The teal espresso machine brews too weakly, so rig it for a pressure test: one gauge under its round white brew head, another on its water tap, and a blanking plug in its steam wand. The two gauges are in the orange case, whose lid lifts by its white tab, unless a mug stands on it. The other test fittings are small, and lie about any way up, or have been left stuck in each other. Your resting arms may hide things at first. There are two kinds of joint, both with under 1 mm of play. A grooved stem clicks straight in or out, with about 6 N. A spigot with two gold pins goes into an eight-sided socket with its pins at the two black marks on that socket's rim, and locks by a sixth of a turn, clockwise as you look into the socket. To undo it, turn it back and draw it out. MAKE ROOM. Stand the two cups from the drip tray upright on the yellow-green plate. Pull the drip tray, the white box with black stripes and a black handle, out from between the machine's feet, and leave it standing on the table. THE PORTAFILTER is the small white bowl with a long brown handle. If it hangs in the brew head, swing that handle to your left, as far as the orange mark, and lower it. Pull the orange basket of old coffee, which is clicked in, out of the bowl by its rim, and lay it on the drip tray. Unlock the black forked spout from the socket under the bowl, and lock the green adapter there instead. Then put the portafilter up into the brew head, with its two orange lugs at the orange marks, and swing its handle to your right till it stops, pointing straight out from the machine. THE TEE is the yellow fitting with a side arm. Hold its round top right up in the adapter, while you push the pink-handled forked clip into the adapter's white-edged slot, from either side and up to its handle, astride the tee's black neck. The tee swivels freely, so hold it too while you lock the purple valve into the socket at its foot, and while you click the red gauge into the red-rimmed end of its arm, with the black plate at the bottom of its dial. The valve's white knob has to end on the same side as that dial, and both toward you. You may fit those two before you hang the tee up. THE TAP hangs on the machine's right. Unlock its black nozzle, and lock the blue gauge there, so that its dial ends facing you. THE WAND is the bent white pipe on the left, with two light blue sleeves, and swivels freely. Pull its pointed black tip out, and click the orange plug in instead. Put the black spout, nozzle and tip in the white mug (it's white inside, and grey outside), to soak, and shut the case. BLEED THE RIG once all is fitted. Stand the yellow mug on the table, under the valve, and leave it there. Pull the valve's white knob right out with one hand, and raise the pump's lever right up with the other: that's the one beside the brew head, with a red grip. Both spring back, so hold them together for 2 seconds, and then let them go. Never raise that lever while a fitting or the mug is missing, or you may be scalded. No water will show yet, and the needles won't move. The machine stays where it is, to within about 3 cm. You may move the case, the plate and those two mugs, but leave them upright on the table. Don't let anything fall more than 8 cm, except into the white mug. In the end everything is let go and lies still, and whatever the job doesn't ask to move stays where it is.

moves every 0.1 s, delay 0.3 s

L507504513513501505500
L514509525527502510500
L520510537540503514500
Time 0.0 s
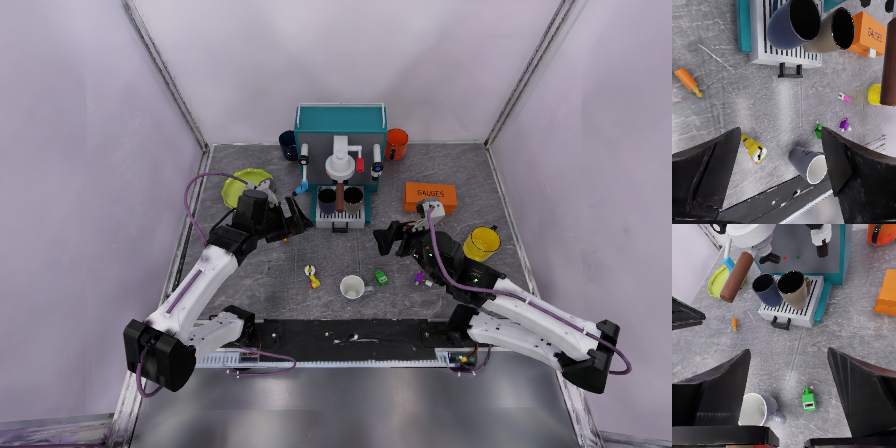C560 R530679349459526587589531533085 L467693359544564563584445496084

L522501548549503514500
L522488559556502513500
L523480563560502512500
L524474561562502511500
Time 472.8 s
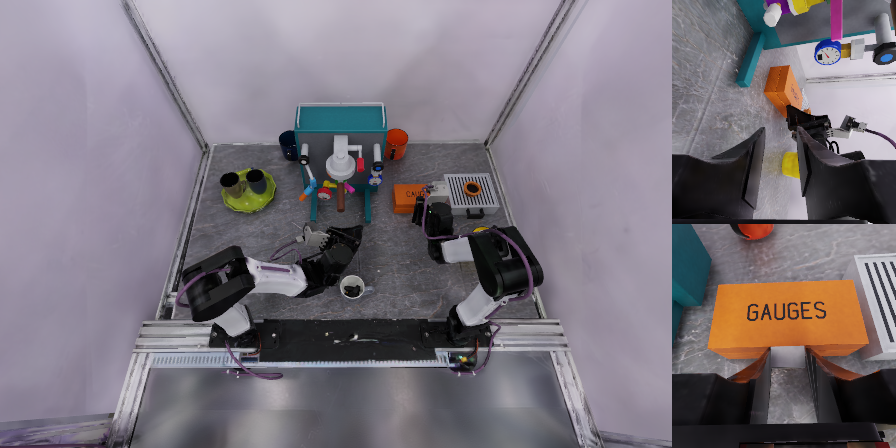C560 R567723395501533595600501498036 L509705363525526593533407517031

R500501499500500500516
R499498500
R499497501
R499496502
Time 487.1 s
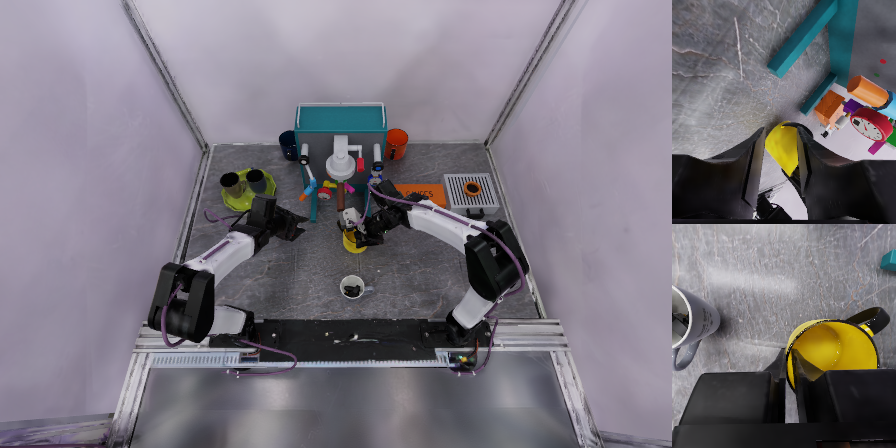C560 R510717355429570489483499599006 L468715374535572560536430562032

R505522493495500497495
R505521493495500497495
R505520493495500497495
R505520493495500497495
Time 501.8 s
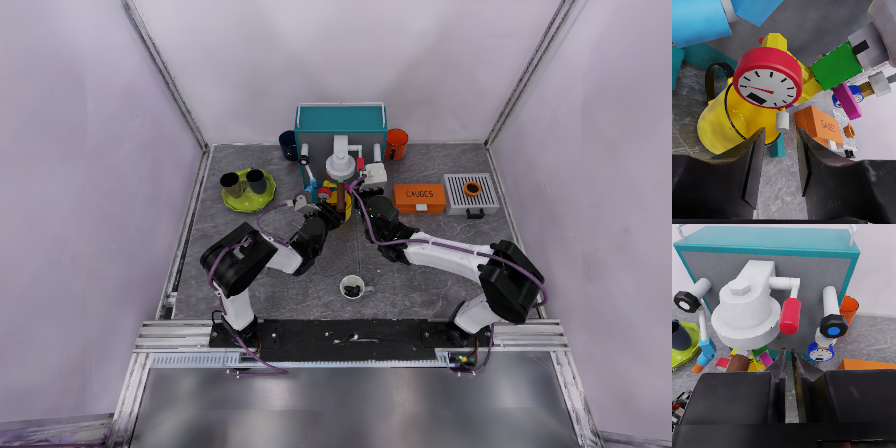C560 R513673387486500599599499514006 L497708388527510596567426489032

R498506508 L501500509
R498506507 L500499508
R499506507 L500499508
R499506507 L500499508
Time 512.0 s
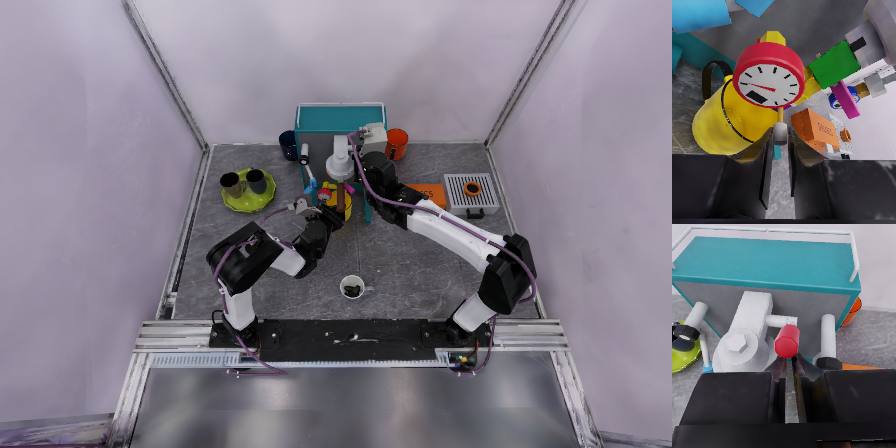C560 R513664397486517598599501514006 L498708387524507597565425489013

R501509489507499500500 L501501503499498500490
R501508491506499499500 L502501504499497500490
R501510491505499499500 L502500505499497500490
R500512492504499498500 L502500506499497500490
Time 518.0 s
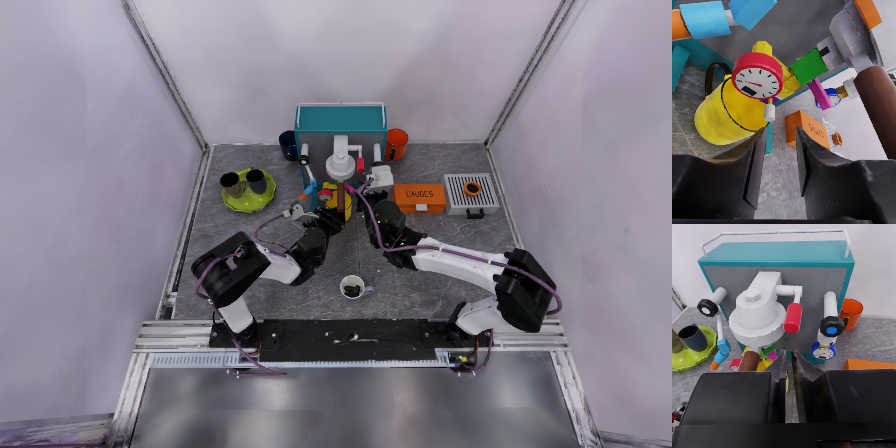C560 R513668381483497598598504517006 L495701380519505598563423491030

R506520491496502494500 L496509490497498504500
R505520491496502494500 L496511490496498504500
R505519491496502494500 L497510490496498504500
R504520494496502494500 L497511493497498504500
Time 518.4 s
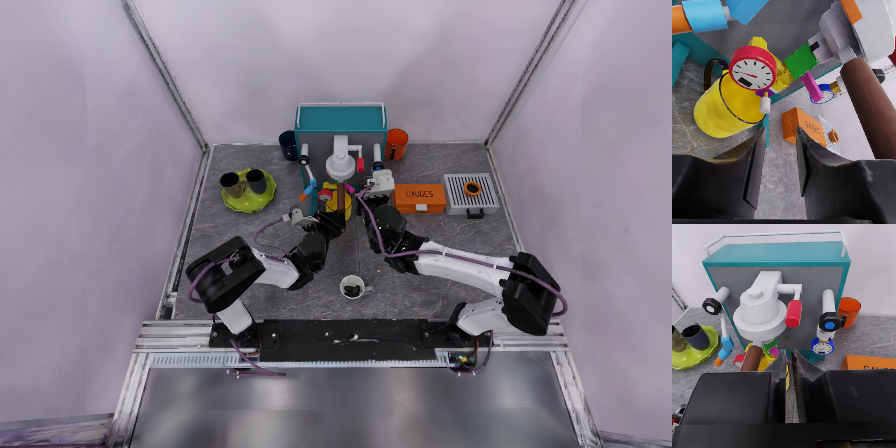C560 R513667378484496599599505516006 L495700377519504598563423491030

R505521497496502494500 L497512496497498504500
R505522499496501494500 L497514498497498505500
R504522500496501494500 L498513499497499504500
R504522499496501494500 L498514498497499504500
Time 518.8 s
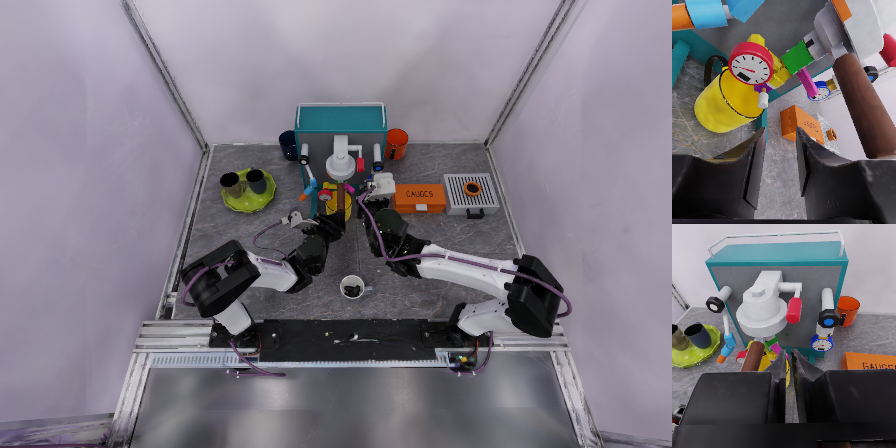C560 R513666375484496599599505516006 L495699374519504598563423491030

R504521500496501494500 L499514498497499504500
R503519500496501495500 L499513499497499504500
R502513500497501496500 L499511499497499504500
R501507501 L499510500497499503500
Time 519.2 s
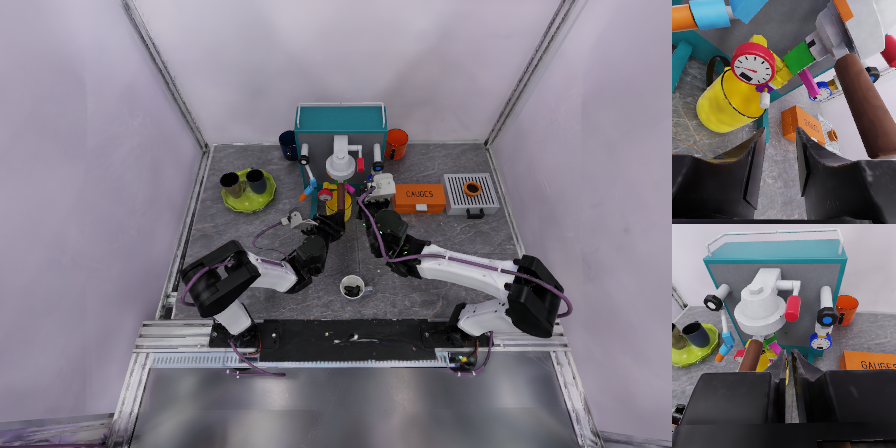C560 R514668375485497599599504515006 L495699374518504598563423492030

R501504501 L500507500
R500503501 L501504500
R500502501
R499502501 L501498501
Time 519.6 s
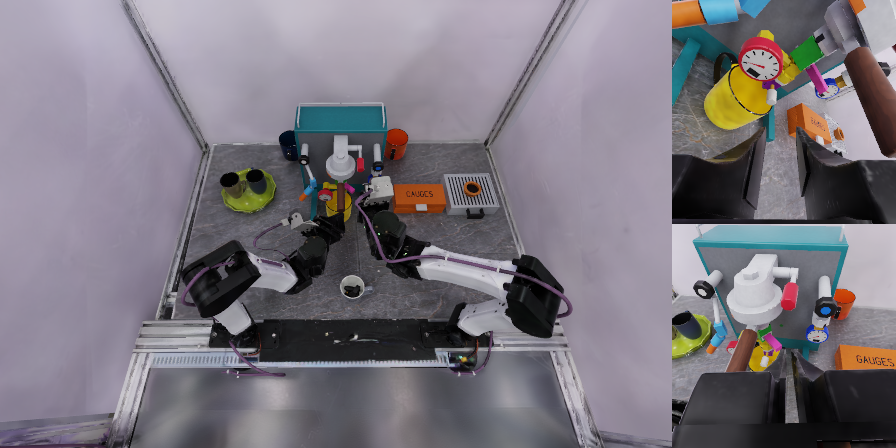C560 R515671375485501599599500515006 L494702374517507598565425494030

L501497501
L501496501
L501496501
L501497501
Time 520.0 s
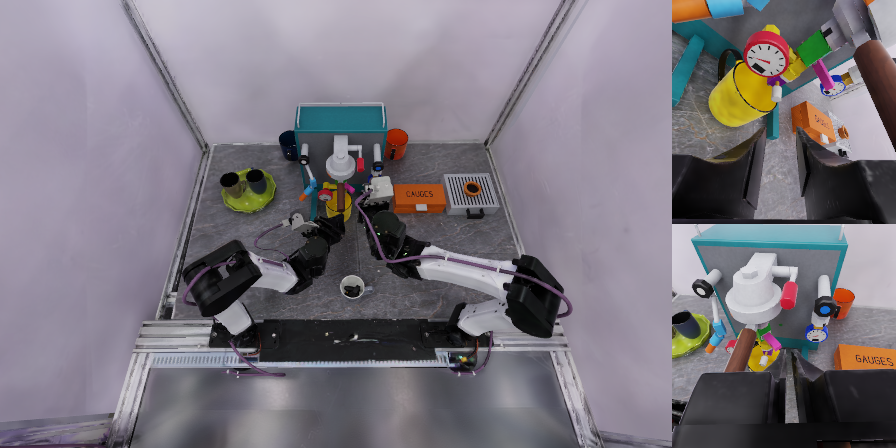C560 R515671375485501599599500515006 L494703374517509598566425495030

L501497501
L501497501
L501497501
L501497501
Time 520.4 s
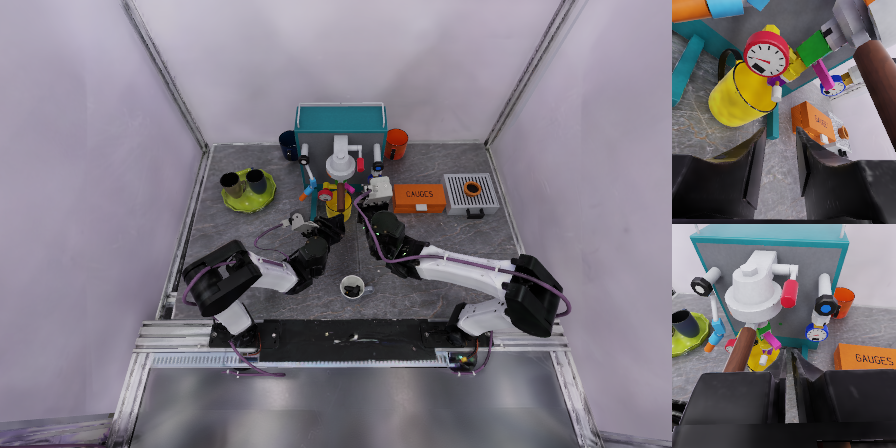C560 R515672375486501599599499515006 L494703374517509598566425495030

L501497501
L501497501
L501497501
L500498501
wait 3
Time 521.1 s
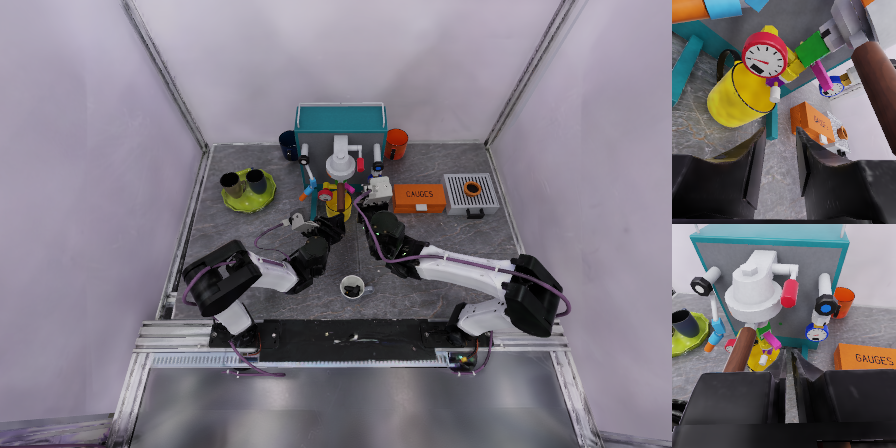C560 R514672375486501599599499515006 L495703374517508598566425495030

R500498500501500501534
R500498500501500501534
R500498500501500501525
hold
hold
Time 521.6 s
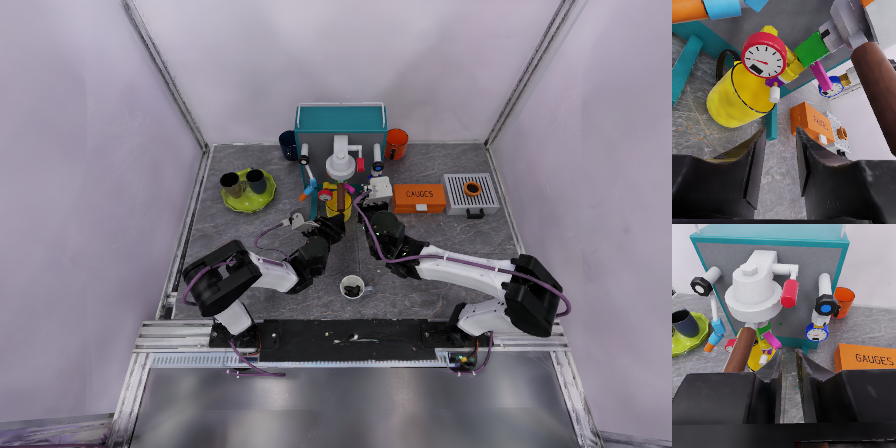C560 R514672375486501599599500515038 L495703374517508598566425495030

hold
hold
hold
R501502500
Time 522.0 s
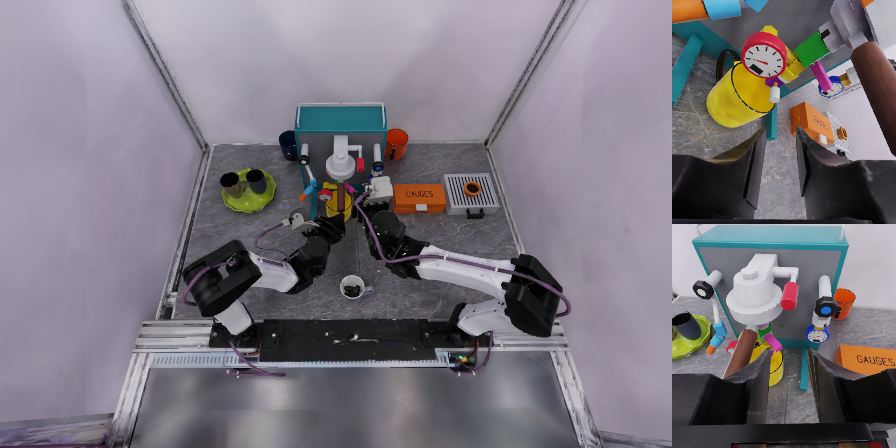C560 R514671375486500599599500514039 L495703374517508598566425495030

hold
hold
hold
hold
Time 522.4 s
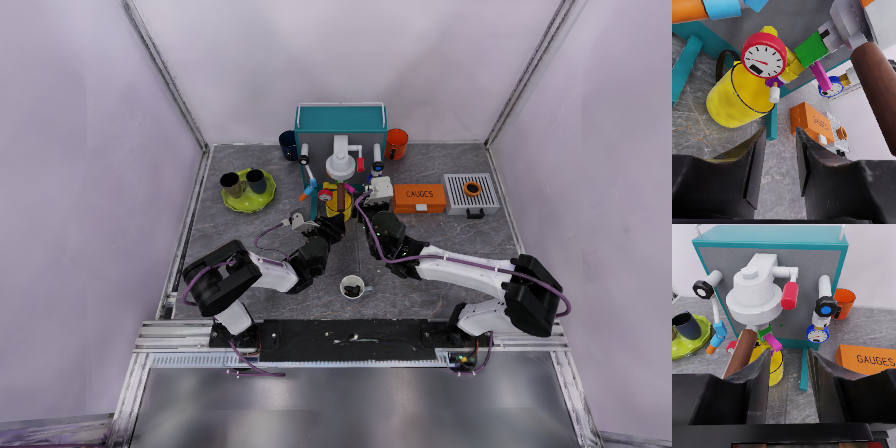C560 R514671375486500599599500514039 L495703374517508598566425495030

hold
hold
hold
hold
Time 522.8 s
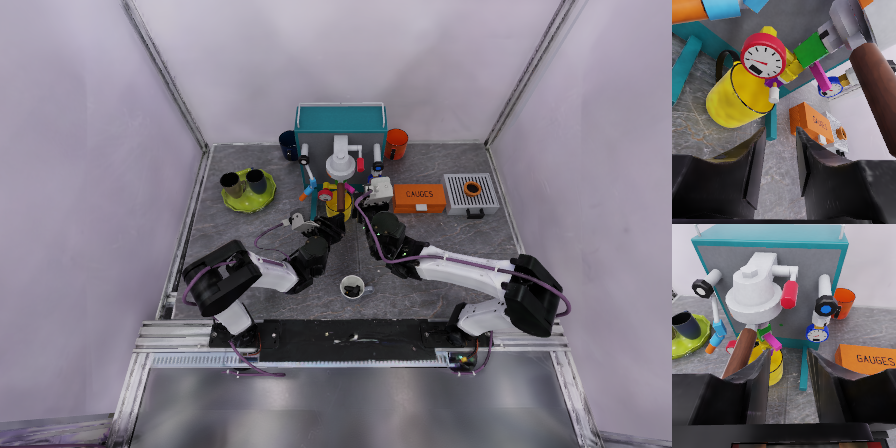C560 R514672375486500599599500514039 L495702374517508598566425495030

hold
hold
hold
hold
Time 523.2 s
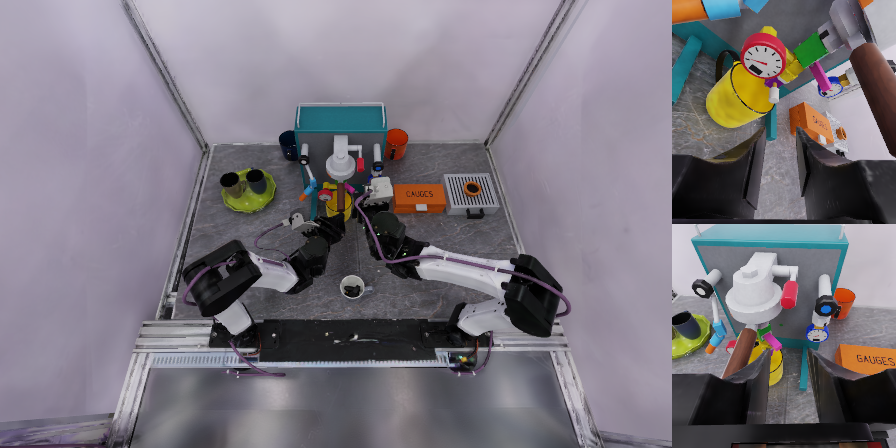C560 R514672375486500599599500514039 L495702374517508598566425495030

hold
hold
hold
hold
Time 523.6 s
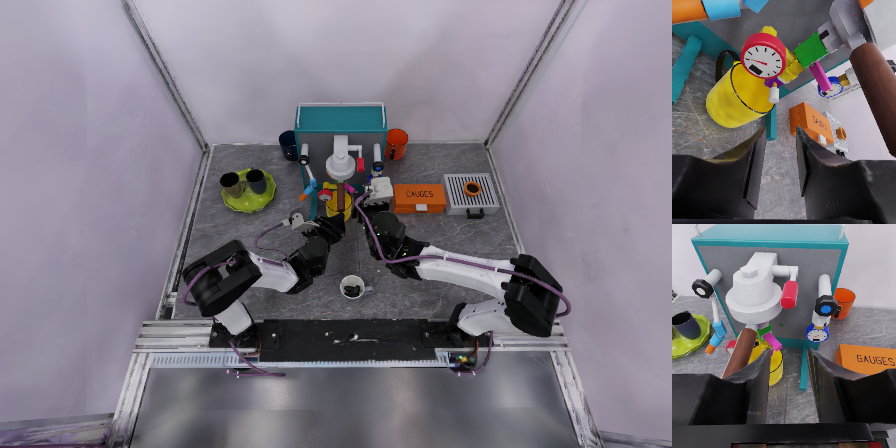C560 R514672375486500599599500514039 L495702374517508598566425495030

done
